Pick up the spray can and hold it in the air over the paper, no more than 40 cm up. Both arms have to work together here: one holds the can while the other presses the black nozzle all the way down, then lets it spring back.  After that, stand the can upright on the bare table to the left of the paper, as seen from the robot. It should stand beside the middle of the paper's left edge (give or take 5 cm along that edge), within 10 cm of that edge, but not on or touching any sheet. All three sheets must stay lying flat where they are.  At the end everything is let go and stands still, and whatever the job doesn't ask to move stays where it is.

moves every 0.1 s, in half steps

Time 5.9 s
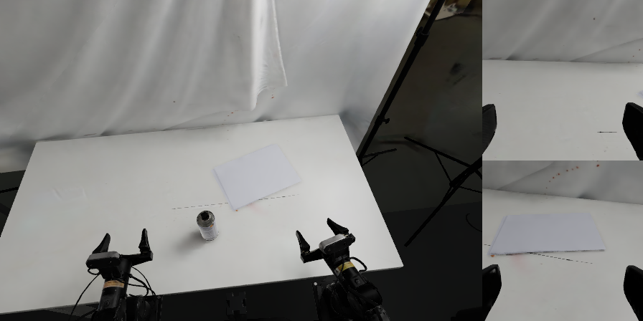C555 R553701333465530589593502536100 L414693327491517598599497510100

L513494507500508500500
L529488512498518500500
L551484520496530502500
L566478526494538501500
L576480526494542501500
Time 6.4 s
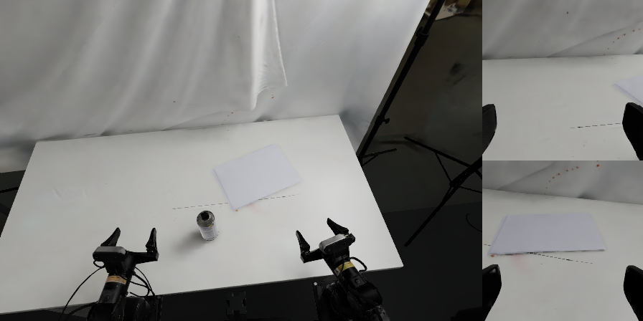C555 R553701333465530589593502536100 L421693329504520598600497496100

L580486525494542503500
L583498519492542503500
L583508513490542503500
L584518505488540505500
L580522499488538505500
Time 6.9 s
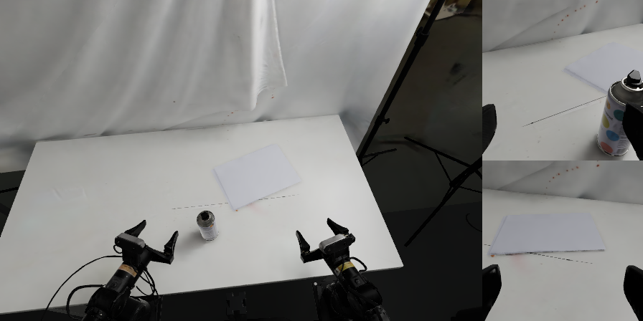C555 R553701333465530589593502536100 L440696332535531589593499464100

L556514499492526503500
L547514496494522503500
L543516493494520503500
L541520491492520503500
L535520491492516503500
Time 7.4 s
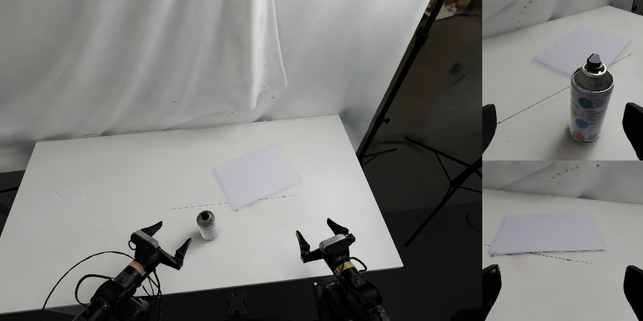C555 R553701333465530589593502536100 L449700330547537580586500449100

L525516494494512501500
L518516496496510502500
L516516495496508502500
L517516493494508501500
L515516493494508501500
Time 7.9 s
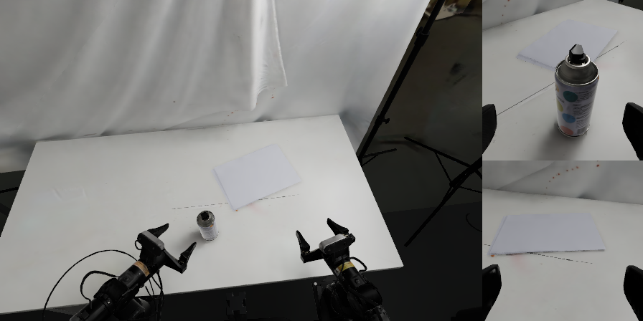C555 R553701333465530589593502536100 L453702329551539576583500444100

L515516493496508502500
L515516493496508502500
L512512495496506502500
L508508497
L504506498
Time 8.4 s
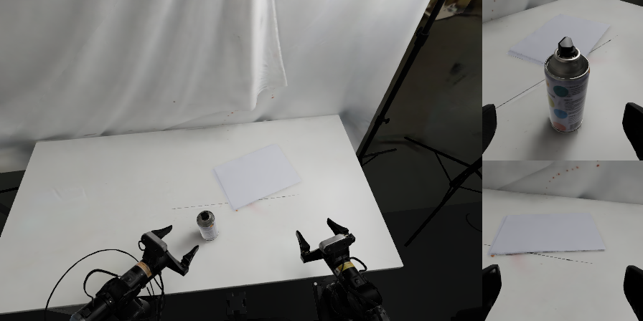C555 R553701333465530589593502536100 L455704328554541573581500441100

L502504500
L502504500
L502504500
hold
hold
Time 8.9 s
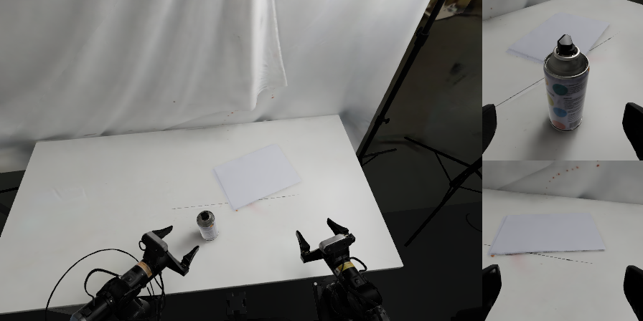C555 R553701333465530589593502536100 L455705328554542573580500441100

hold
hold
hold
L511510511
L522520524
L533528537500502498500
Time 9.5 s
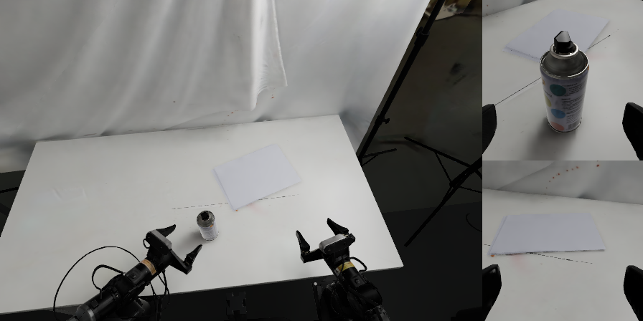C555 R553701333465530589593502536100 L457708330554543572580500440100

L539530543
L542532548502502496500
L538528547
L529514537504502496500
L527506536506502497500
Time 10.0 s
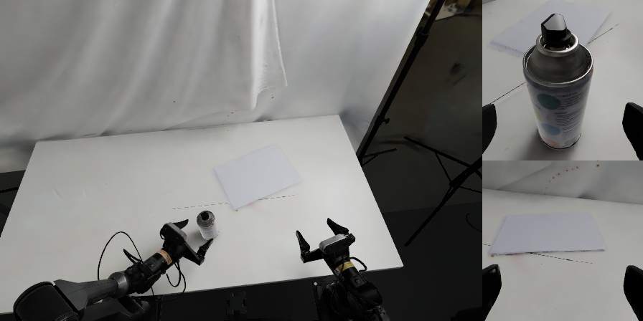C555 R553701333465530589593502536100 L465716337555545570579499438100

L525506534
L521506534
L517504532
L512500525
L508498521
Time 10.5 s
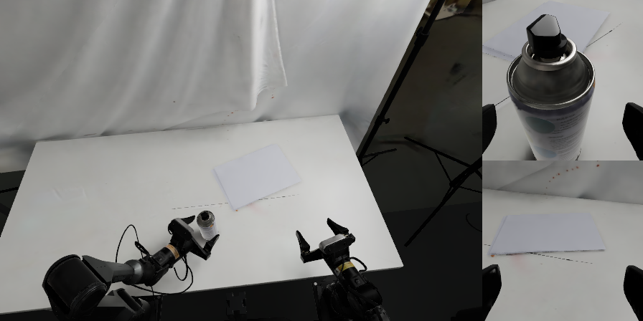C555 R553701333465530589593502536100 L469719342556544570578499437100

L508498521
L508500521
L508500521
L508500521
L504498518
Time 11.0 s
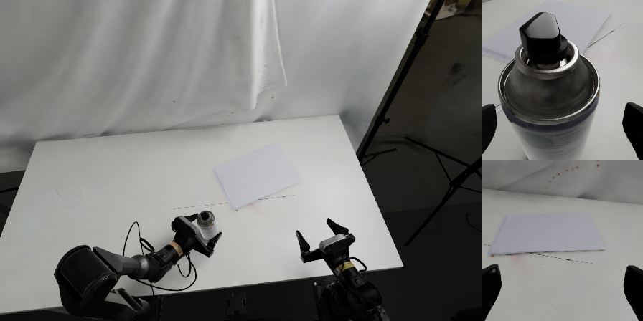C555 R553701333465530589593502536100 L471720344557544570578499437100

L503494514
L501492510
L499492510
L497494510
L497494510
L500494506
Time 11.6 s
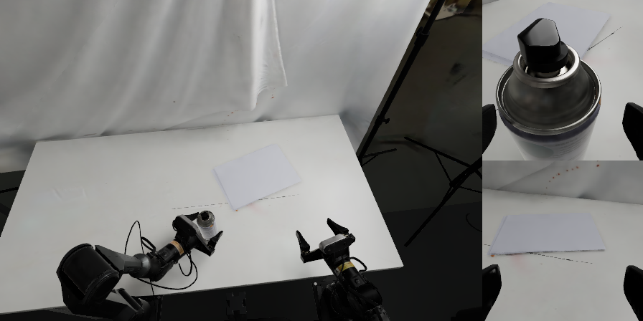C555 R553701333465530589593502536100 L471720345557544570578499437100

L498496506
L498498504
L498498502
hold
hold
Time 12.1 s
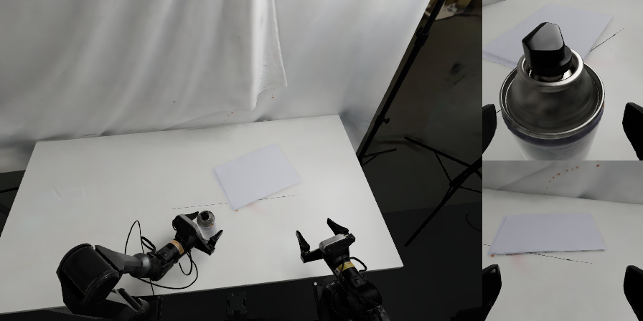C555 R553701333465530589593502536100 L471720346556543571578499438100

hold
hold
L500500500500500500460
L500500500500500500460
L500500500500500500460
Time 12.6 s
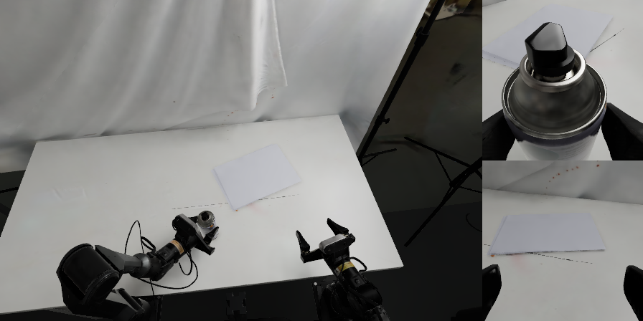C555 R553701333465530589593502536100 L471720346556543571578499438063

L500500500500500500460
L500500500498500500460
L500500500498500500460
L500500500500500500460
hold
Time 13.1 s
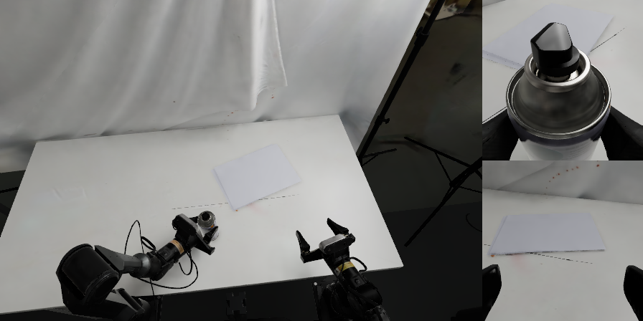C555 R553701333465530589593502536100 L471720346556543571579499438060

hold
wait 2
R496482504493502507480 L500480498
R492464505487502515480 L500460498
R483440517478506524470 L506430504500504498490
R476426526471508532479 L513404513504508496490
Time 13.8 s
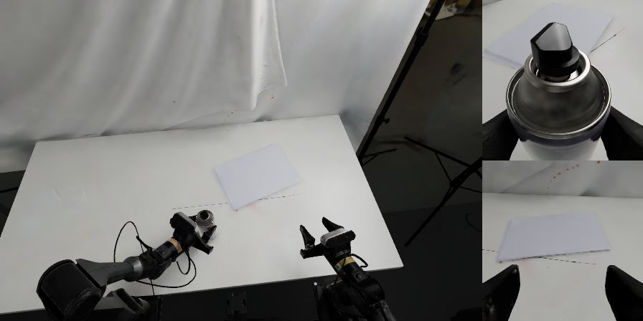C555 R551694334464535587593512534065 L470714346556546569578499438060

R464430543467508535471 L529404533504516496490
R459438555467510537479 L542418548504522496490
R457452563467512535470 L553442561504520496490
R452456568471512534479 L559458565504518496490
R461468555480510526491 L546478552502512496490
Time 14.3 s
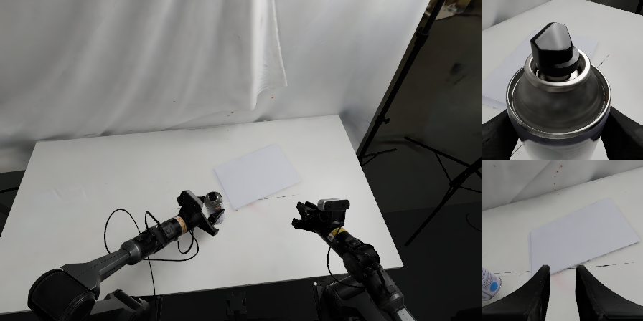C555 R542684345459546579588541521021 L479702356564544563570500429060

R463472557480510522479 L544484554502508496490
R461472561478508522479 L549486558502508496490
R463474555482506521494 L546484552502508494490
R461474555478508522500 L550482554502508494490
R461474561474510524500 L553484561502508494490
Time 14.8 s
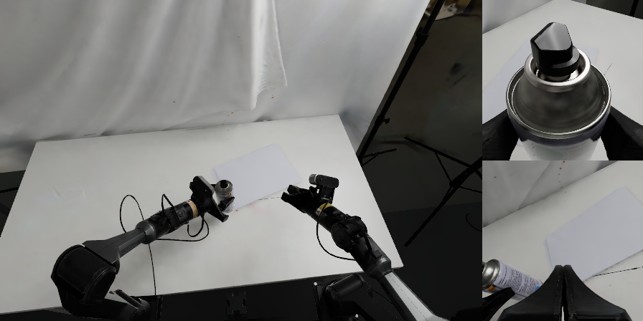C555 R534678356456551574582556510000 L487703367567545560567499426060

R468478552478510520500 L546484552504506496490
R465480553476510522500 L548486554504506496490
R461482559472510524500 L551488558502506496490
R466482551476508520500 L546488550502504496490
R465484555474510522500 L548486550502504496490
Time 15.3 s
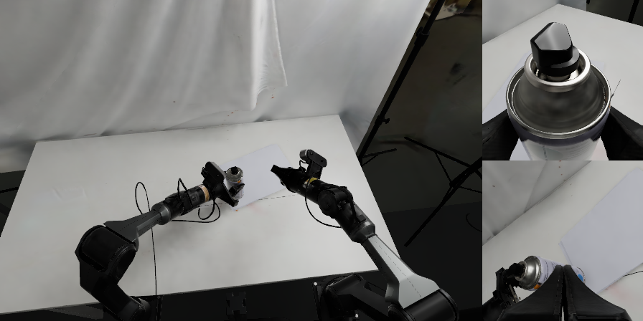C555 R526675367453557567573568494000 L495703379568544559566499424060

R461486561472512522500 L554486555502506496490
R467488554474510520500 L550486548502506496490
R465492555474510520500 L552486548502506496490
R459494561472510522500 L556488553502506496490
R465496555474510520500 L551488544
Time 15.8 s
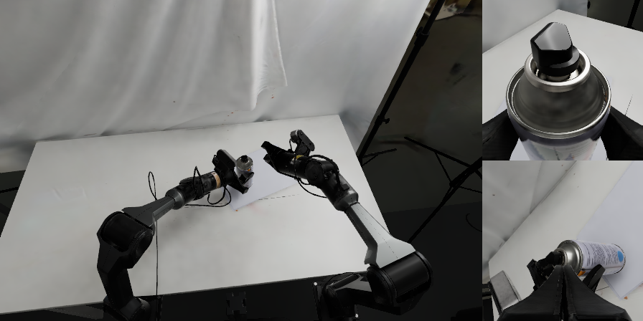C555 R517672379449562559563574476000 L504703390570544557564499423060

R468498552474510518500 L541486534
R472500546477510516500 L534486525
R474500542479510514500 L530484523
R479500536483508513500 L529484518
R486500527487506509500 L523484512
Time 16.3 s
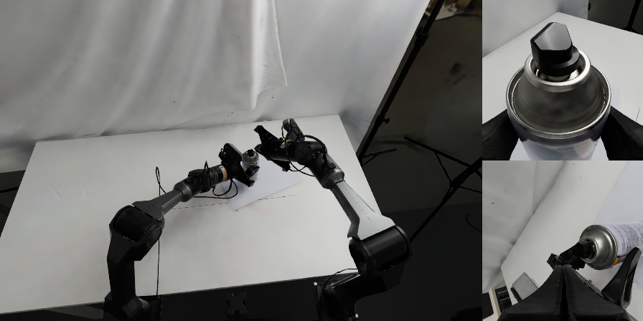C555 R511672388446565553554575462000 L508704396570544556563499422060

R488500523489504507500 L518484505
R490502519489504507500 L514482501
R492502519491504507500 L512482501
R493502517491504507500 L512482499
R493500517492504505500 L512482499
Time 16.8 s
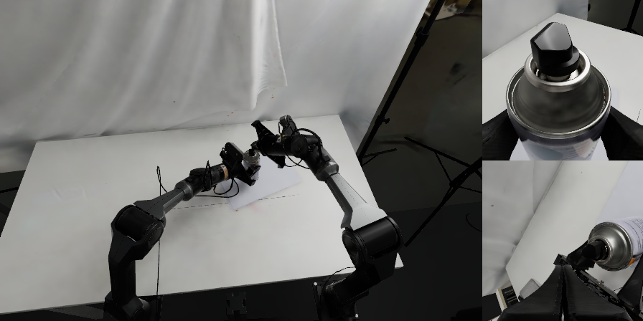C555 R508673391444566550550575457000 L509703396570543556563499422060

R493500517492504505500 L510486499
R495500516494504505500 L506490500
R499500510496504504500 L502492500
R501500506 L500496500
R504498504
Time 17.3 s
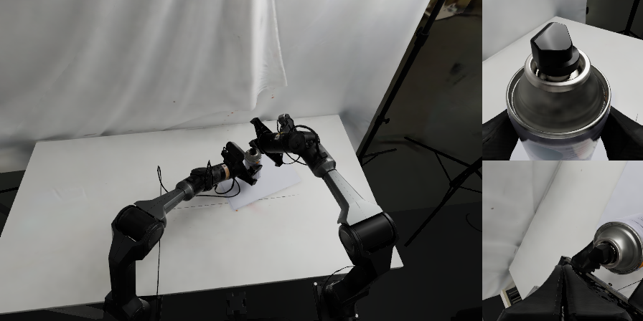C555 R507673393444566550548575454000 L510702396571542556563499422060

R504498504
R502498504
R502500504
hold
hold
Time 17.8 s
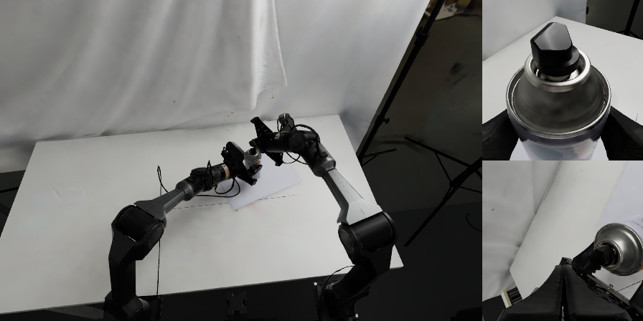C555 R507673393444566550547575453000 L510702396571542556563499422060

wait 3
R502524502
R502544502
R502550504
R502548504
R502540504
